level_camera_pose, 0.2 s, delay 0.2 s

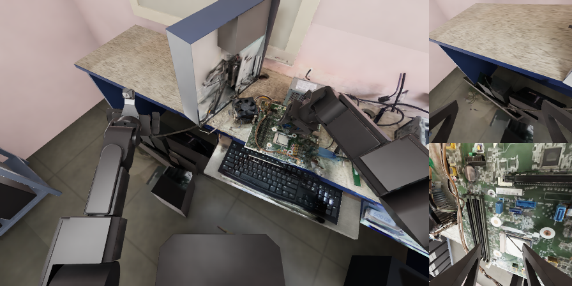R 249 551 384, -37 92 14, 84 40 -36, 50. L -249 497 398, -9 51 86, 99 16 1, 100. Base. Camera 603, 0 87 50, 100 0 0
R562638346463592514584540464050 L438624349491551586599516501100 B500500500

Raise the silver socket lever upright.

R559635347463592514584540464050 L438624349491551586599516501099
